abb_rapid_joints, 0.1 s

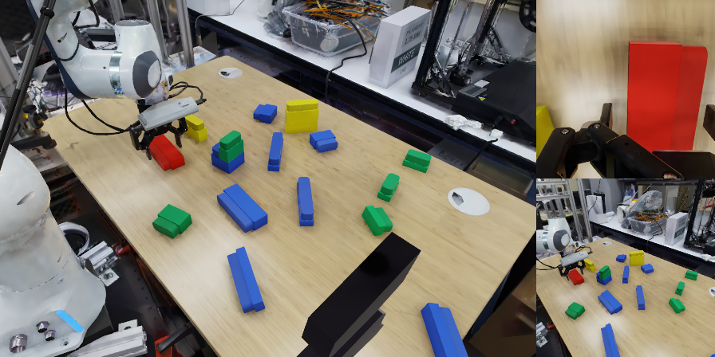R joints 20 12 23 -148 -13 160 -41, 311 314 21, 0 0 -100, -100 -8 0, 83. Camera 138 -487 624, 40 62 -68, 84 -54 0
MoveAbsJ [19.9,11.8,22.8,-147.9,-12.9,159.9,-40.7], vmax, fine, tool0;
g_MoveTo 83.4;

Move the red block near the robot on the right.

MoveAbsJ [20.2,12.3,22.5,-147.7,-13.4,160.1,-40.3], vmax, fine, tool0;
g_MoveTo 68.0;
